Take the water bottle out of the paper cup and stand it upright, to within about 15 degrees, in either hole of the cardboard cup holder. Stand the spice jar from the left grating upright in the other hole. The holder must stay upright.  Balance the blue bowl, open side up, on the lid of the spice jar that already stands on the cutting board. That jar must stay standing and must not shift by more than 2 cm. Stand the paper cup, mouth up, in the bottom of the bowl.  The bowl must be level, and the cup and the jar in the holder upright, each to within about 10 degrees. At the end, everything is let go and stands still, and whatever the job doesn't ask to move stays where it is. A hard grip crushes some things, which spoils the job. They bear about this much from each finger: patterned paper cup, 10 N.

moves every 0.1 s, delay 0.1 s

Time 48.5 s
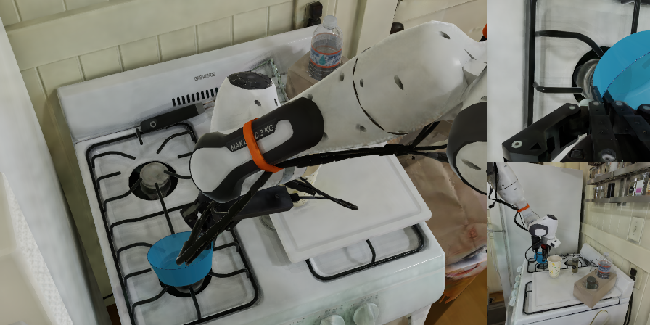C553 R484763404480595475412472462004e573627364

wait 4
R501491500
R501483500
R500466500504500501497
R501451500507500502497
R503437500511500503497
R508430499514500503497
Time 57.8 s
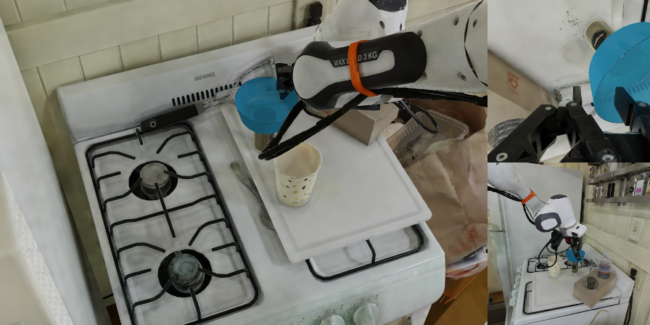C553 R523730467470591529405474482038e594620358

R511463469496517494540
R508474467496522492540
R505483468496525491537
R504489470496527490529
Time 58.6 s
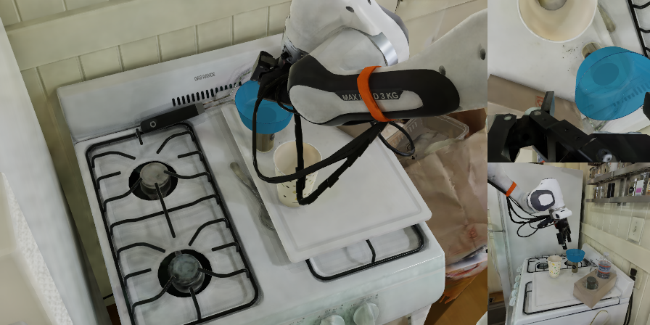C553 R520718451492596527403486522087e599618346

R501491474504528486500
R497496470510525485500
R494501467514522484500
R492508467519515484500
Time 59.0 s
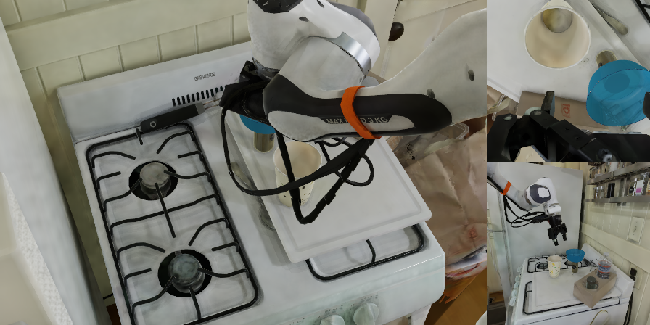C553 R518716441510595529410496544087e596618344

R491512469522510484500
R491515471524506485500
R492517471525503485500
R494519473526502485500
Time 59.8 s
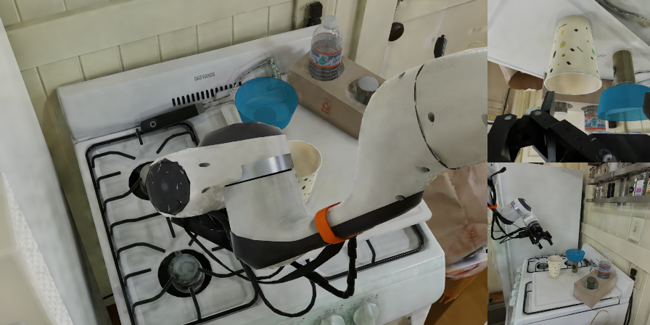C553 R511727420539567563414502551087e584620348

R498521504516501494500
R497516509514501496500
R497511511513501497500
R496509509511500497500
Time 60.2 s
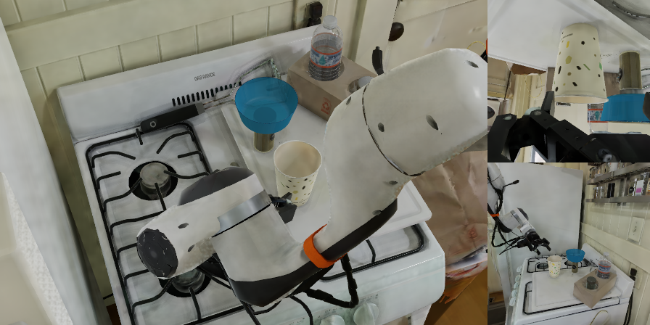C553 R512735418544556570414503551087e576624354

R496507508510500498500
R496505508509500499500
R496503508509500499500
R497503508509500499500
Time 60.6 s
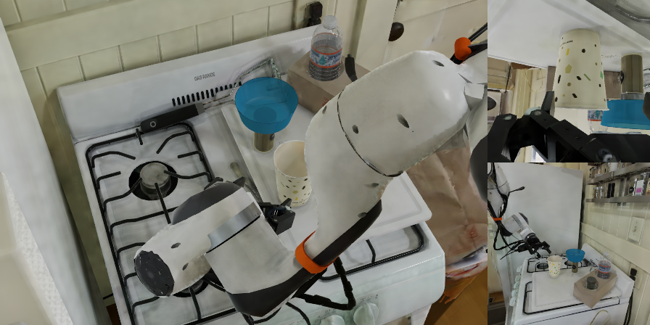C553 R512740418546550573415504552087e570627359

R497503508509499499500
R496501508508499500500
R496498508507499501500
R496495508506500501500
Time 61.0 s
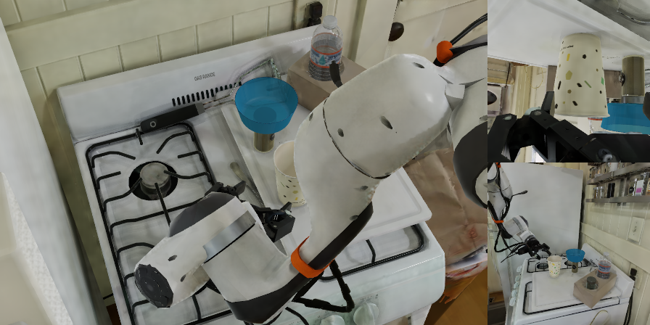C553 R512743419548547575415504552087e567629361

R496493508506500502500
R496492508506499502500
R496492507506499502500
R497494505504499501500
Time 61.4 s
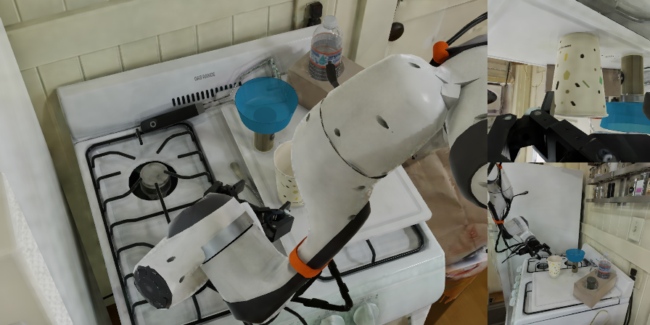C553 R512742420547545576415502552087e567629362

R498497503
R499499502
hold
hold
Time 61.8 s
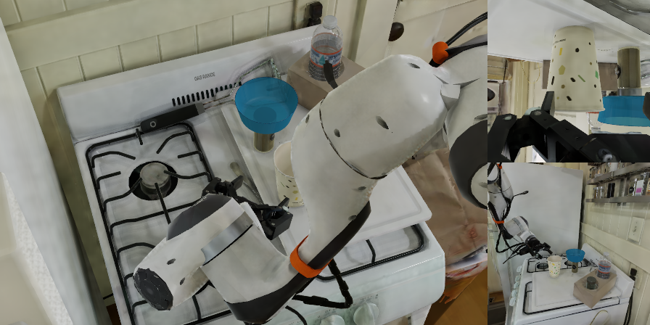C553 R511741421546543577414500551087e566629362

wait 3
R507503506500503500500
R514506512500505500500
R522509518501508500500
R527511522500510500500
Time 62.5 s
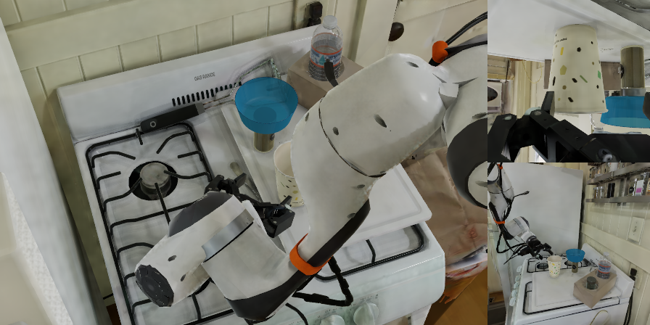C553 R513742423548543576416500554087e566630363

R528512524500510500500
R527512524500510500500
R523511522499509500500
R520510520499507500500
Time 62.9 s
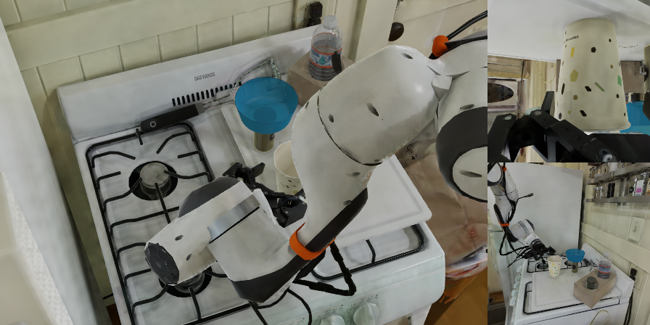C553 R521744430556541572421500561087e566631366

R515508515499506500500
R511506511499504501500
R506504506
R503503503
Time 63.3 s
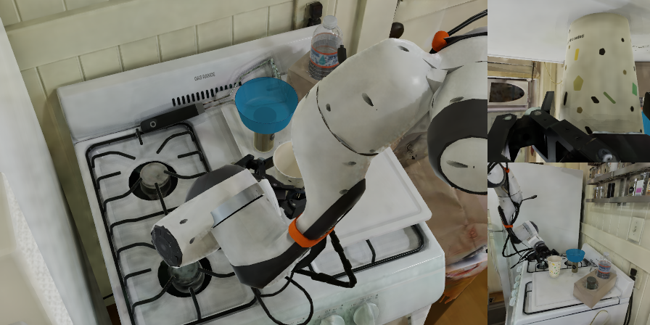C553 R526746434560541568425501566087e565632369

R501502501
R500502501
R500502501499500501494
R500502501499500501494
R501502501
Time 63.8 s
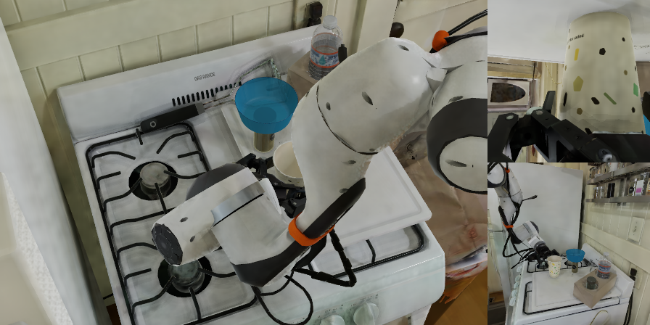C553 R526746435561541568425500566085e565632369

R500502501
R500502500
R499502499
R499502499
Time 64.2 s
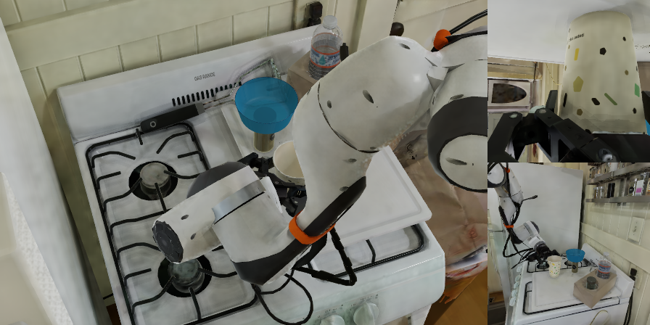C553 R527747435561541568426500567081e566632369

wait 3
R501494500
R502488499
R502479499
R503470499
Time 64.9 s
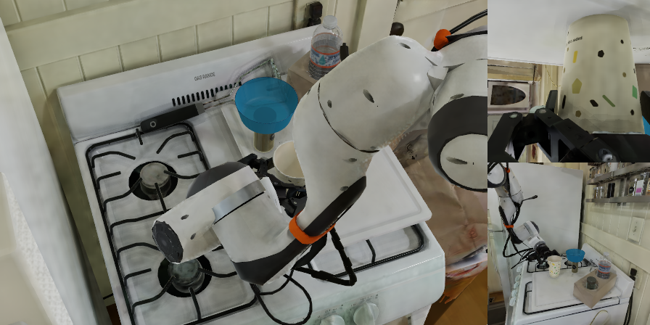C553 R526747435560542568425500567081e566632369

R503456498
R505446497
R507435495
R509428493
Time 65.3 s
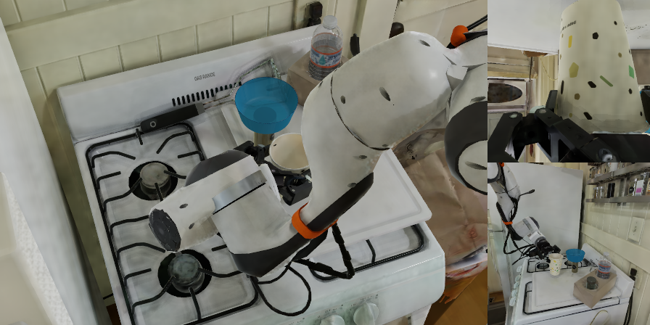C553 R524738437559542569424498565081e570629365

R510423492
R510422491
R510423491499502498500
R509424491498502498500
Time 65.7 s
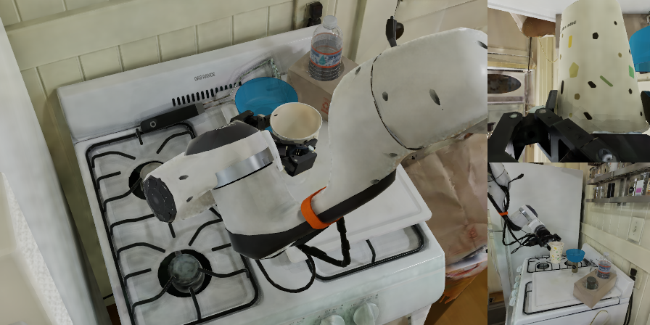C553 R524717437559541570424498565081e578623356

R509446491498503499500
R508468491497503499500
R508486492497503499500
R507495493497503498500
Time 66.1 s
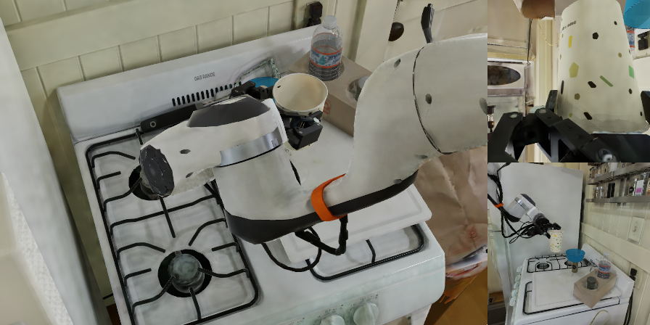C553 R525702437558540571424497565081e584620349

R507497493497503498500
R507497493497503498500
R505497494497502499500
R502496495
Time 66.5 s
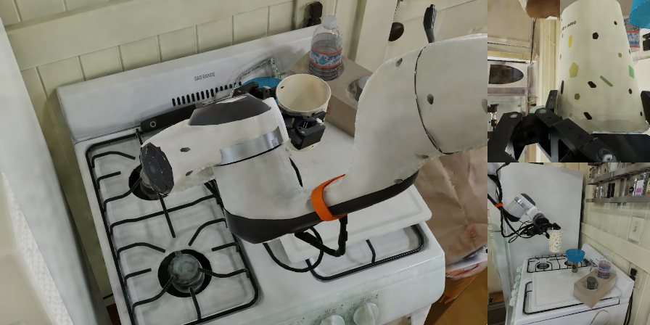C553 R526702436560541569425499566081e584620349

R501496497
R500496498
R500498499
hold
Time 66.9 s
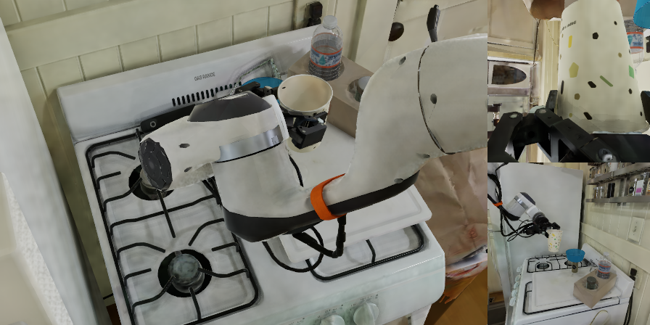C553 R527701435561542568425500567081e585620348

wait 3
R498501505
R495501511
R491501521501499501500
R485501531502498501500
R479502542502496501500
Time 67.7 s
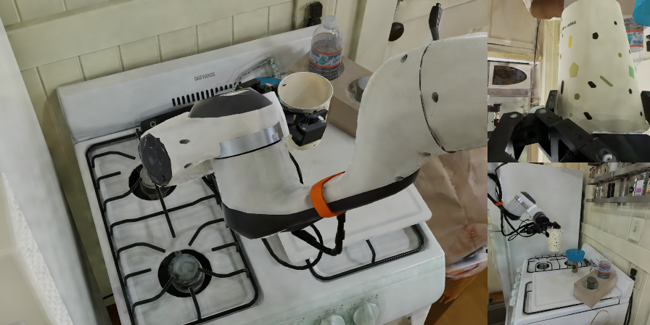C553 R527700436561542567426500567081e585620348

R474505550502495501500
R477507544502496501500
R476508546502496502500
R474507549502496502500
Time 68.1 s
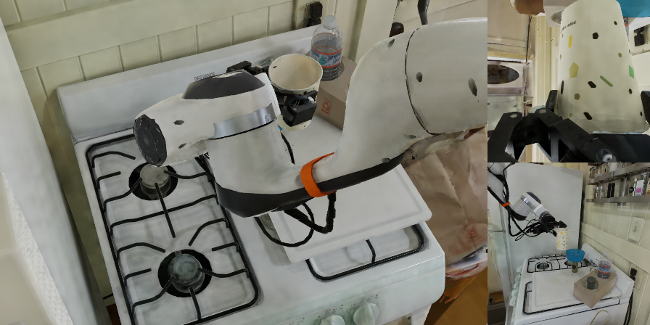C553 R522699446559541570424498565081e582622353

R476506543502496502500
R476507545502496502500
R475509546502495502500
R477515542502495501500
